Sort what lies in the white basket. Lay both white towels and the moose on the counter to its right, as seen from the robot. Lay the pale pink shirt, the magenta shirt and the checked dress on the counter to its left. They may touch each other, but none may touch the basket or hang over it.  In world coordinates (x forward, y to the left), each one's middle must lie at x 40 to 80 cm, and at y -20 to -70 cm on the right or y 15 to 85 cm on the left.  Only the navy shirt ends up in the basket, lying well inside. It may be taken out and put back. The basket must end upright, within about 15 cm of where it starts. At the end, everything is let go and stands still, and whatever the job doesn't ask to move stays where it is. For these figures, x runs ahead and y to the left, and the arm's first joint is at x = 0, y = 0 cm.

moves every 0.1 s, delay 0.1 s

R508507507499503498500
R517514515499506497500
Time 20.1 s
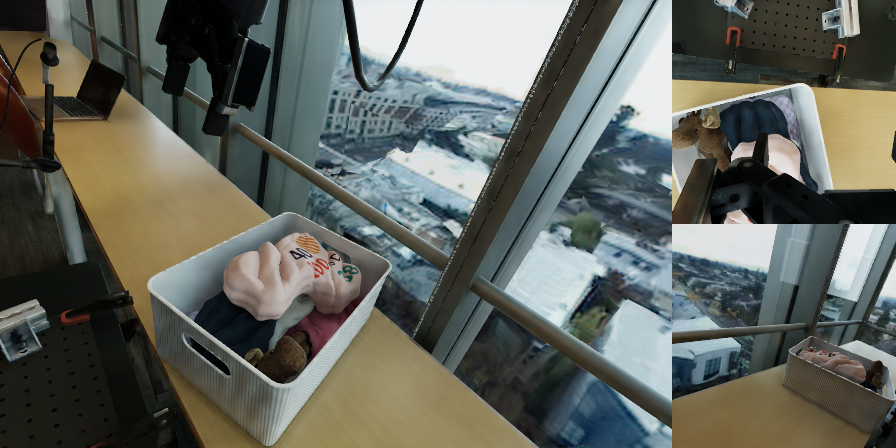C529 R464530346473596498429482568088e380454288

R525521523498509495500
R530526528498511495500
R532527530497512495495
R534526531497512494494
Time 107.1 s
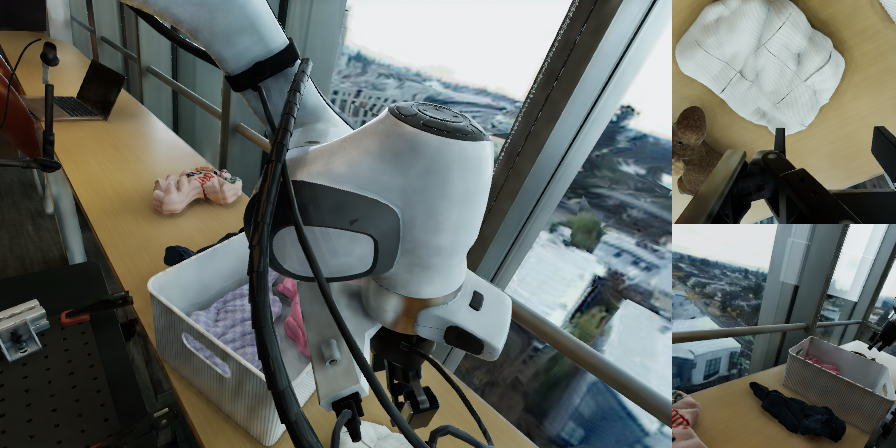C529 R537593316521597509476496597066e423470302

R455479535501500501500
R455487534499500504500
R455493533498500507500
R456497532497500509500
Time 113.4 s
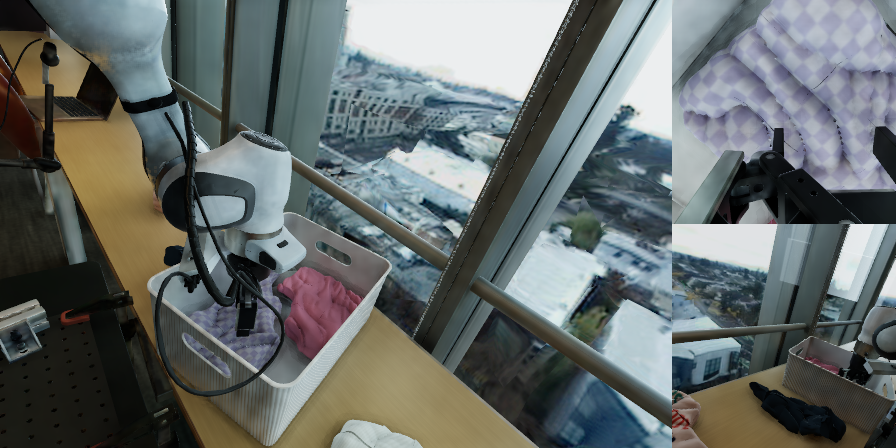C529 R482626363499600499476501597067e419474322

R503516505
R504515505
R505514506
R505514506
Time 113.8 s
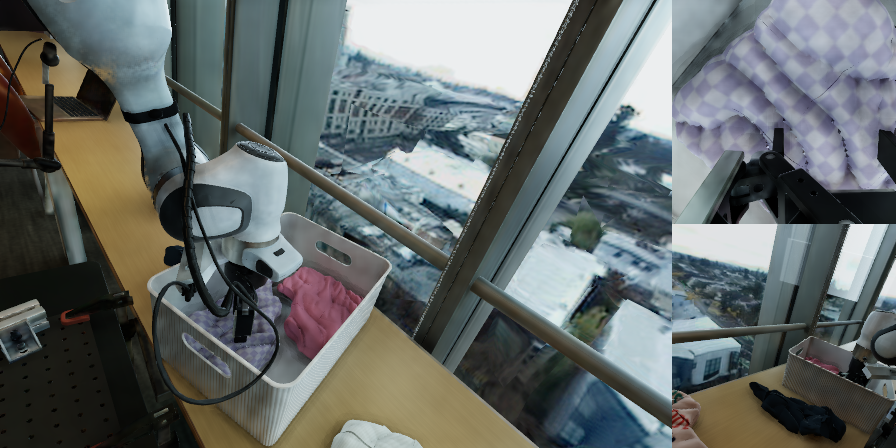C529 R482629363499600499477501597067e420476323

R506513506
R506511506
R506508505
R506506505501502500460
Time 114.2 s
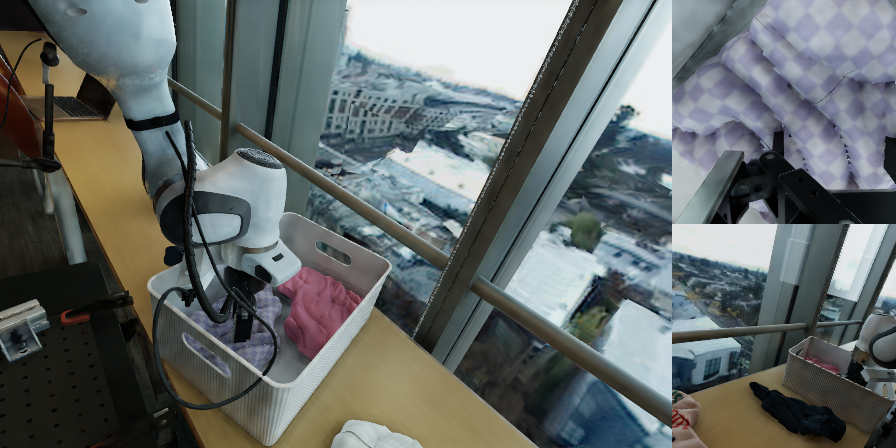C529 R482632363499600499477501597067e421477325

R506504505501502500460
R505504505501502500460
R505504505501501500460
R504504504501501500460
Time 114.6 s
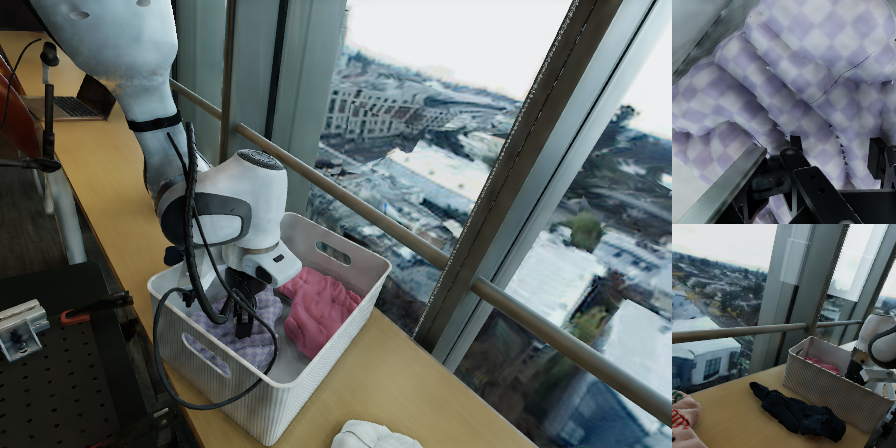C529 R482632364499600499478500598044e422478325

R504504503500500500460
R503504502500500500460
R502504501500499500460
R500503500
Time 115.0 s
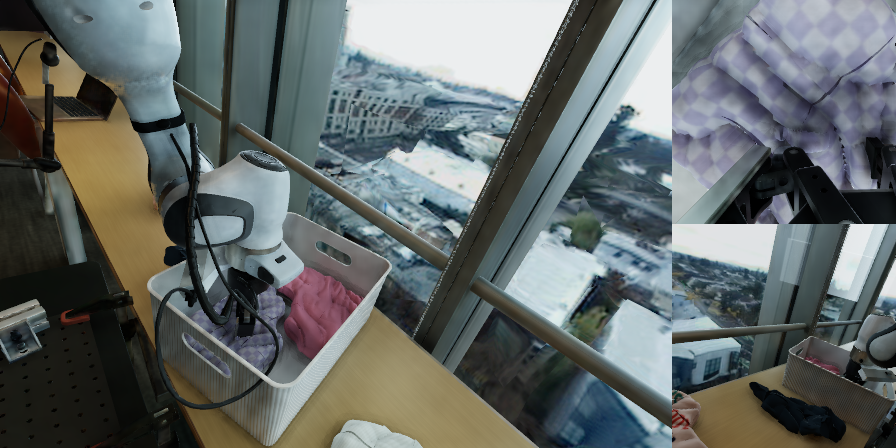C529 R483632364499600500479500598042e422478325

R500503500
R500502500
R500502500
R499502500
R499502500
R499502500
R499502500
R499502500
R499502500
R499502500
R499502500
R500479500
R500457500
R499433499
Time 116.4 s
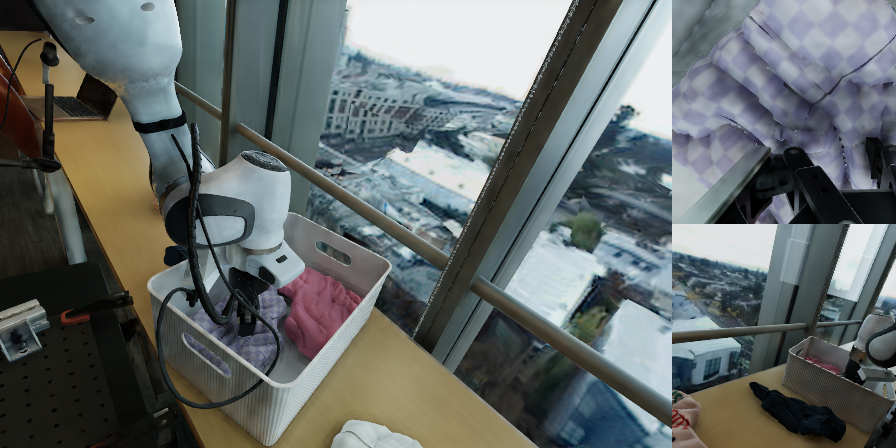C529 R484632365499600500479500598042e422477325

R497414496
R495426493
R492422491
R490421488
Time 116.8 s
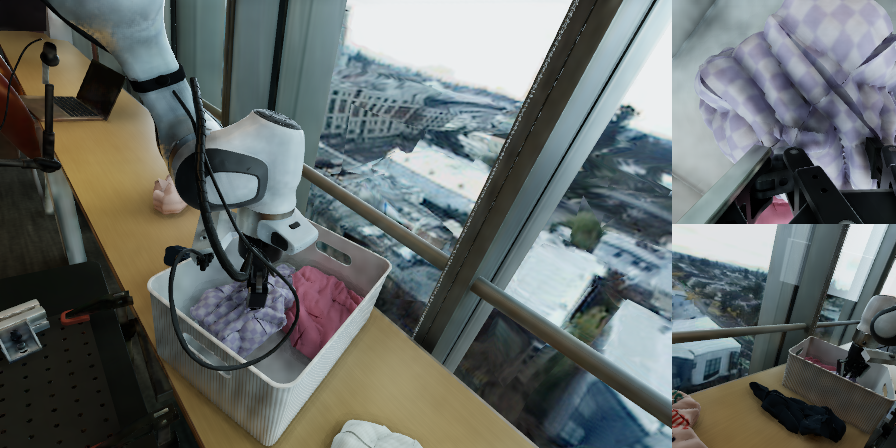C529 R486615368499600502479498598042e415470320

R488416486
R488409486
R489429486
R490428486
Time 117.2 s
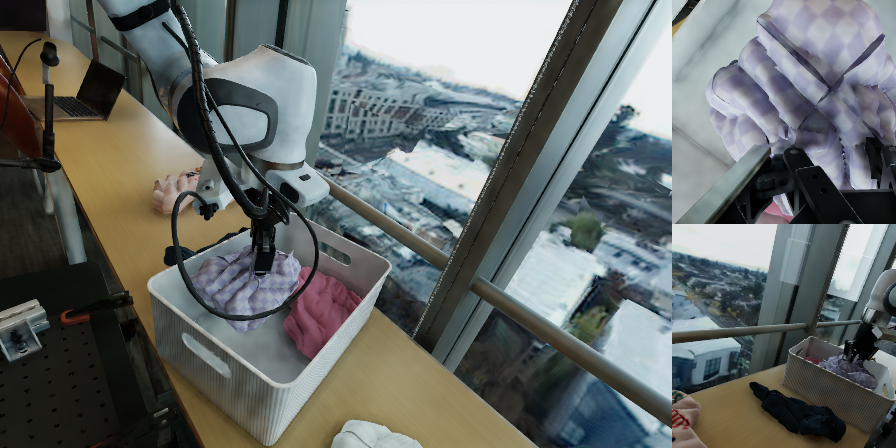C529 R486595368499600502477498597041e406463312

R490427486497501500490
R492420487497501500490
R493412488497502500490
R493432487497502499490
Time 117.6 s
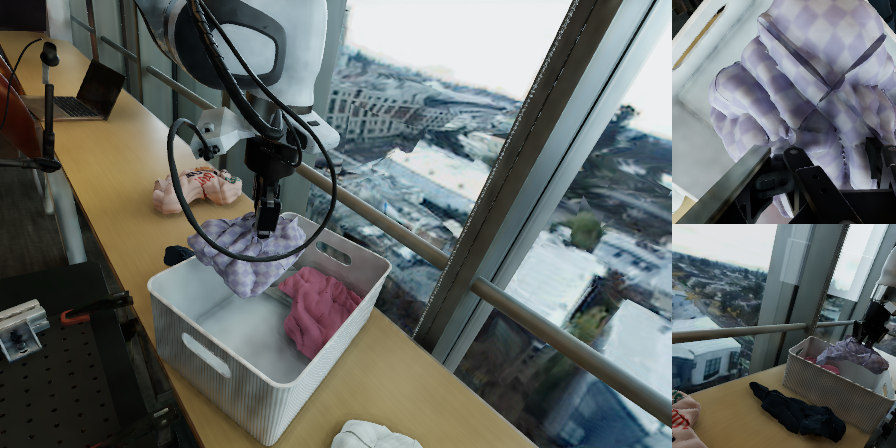C529 R485576368498600502477498597041e398458305

R493456486497502499490
R492479486497502499490
R493492486496502500490
R494495487496502500490
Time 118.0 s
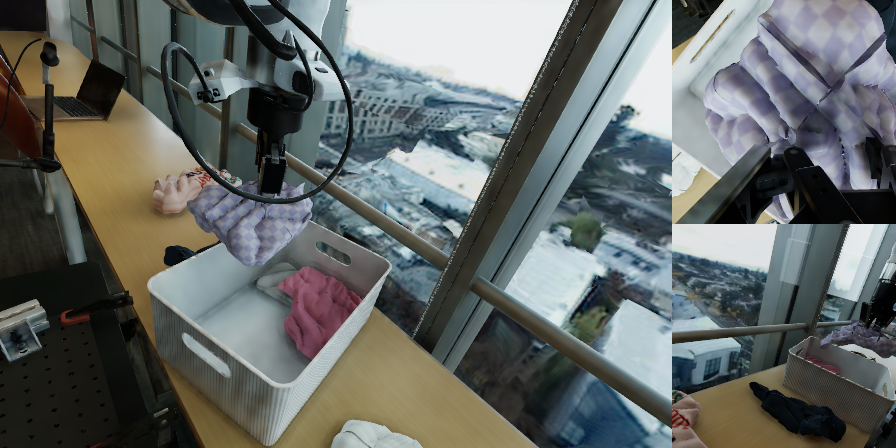C529 R485563368499600503477497597041e394456300

R494495487496502500490
R495494489
R495494492
R496494495
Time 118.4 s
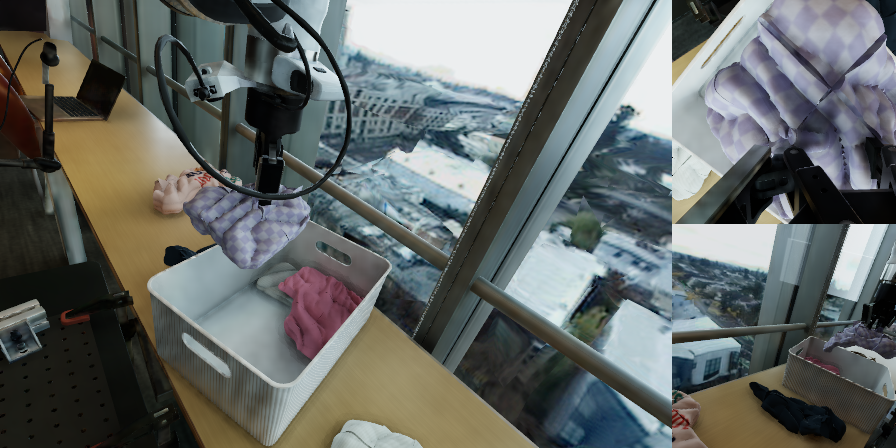C529 R484563366498600499478500598041e393456300

R496497497
R497499498
R498502499
R499502500
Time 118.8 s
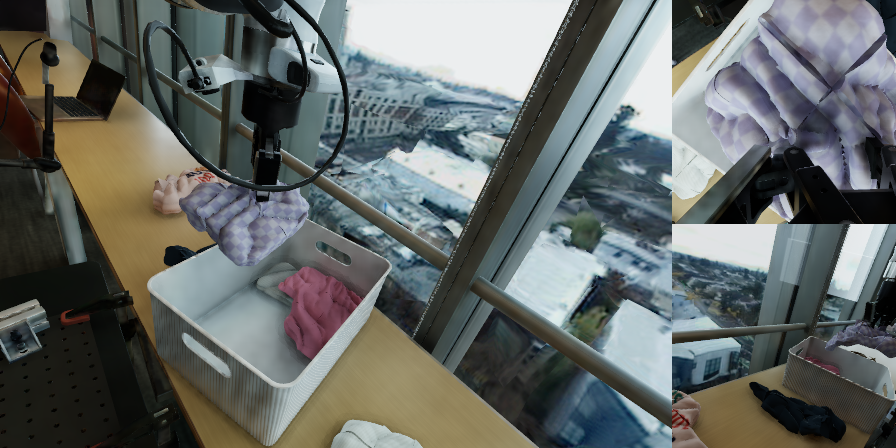C529 R484561365499600499479500598041e392456299

R500502501
R501501501
R502500502
R502500502
R502500502
R502500502
R502500502
R502500502
R502500501
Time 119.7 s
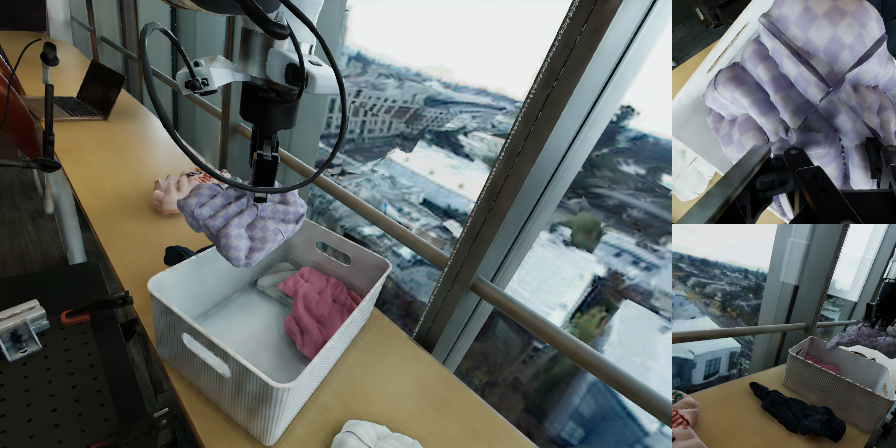C529 R483562364498600499478500598041e392456299

hold
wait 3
R491499511506500501490
R482497522513501502490
R471496532515501503490
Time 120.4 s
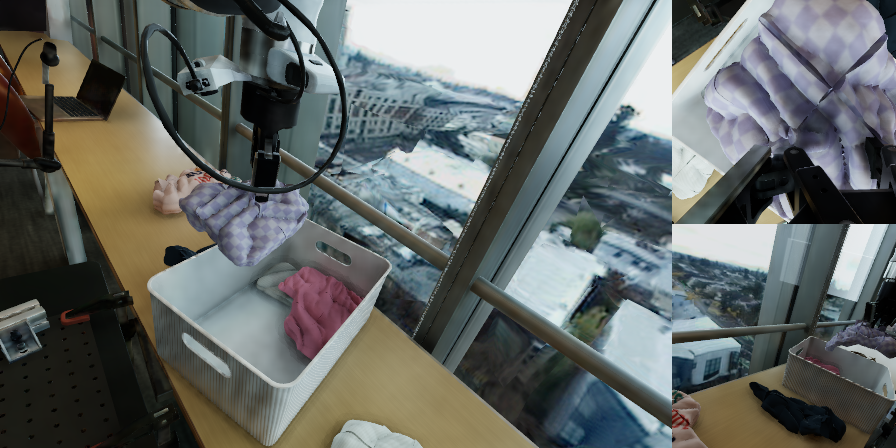C529 R483561366499600501479498598041e392456298

R463494534515500503490
R459493534513499503490
R458492535511498503490
R459492534510498503490
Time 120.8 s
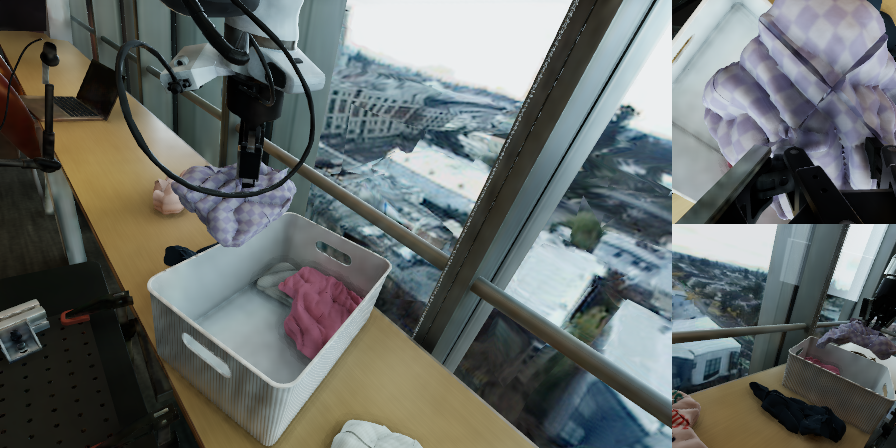C529 R475560377497599514481486597041e389455297

R460493534509499503490
R461495534508500502490
R461496534507500502490
R460499534506501502490
